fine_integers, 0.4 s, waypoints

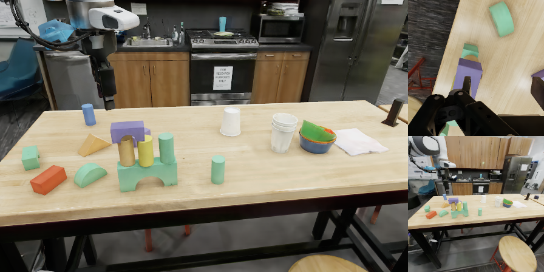R 507 -200 239, 3 1 -100, 83 55 4, 72. Camera -56 -476 487, 87 7 -50, 9 -100 3
50734,-20036,23927,14704,27488,452,7194

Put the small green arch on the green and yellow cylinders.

51777,-10723,22360,7168,30569,113,7243
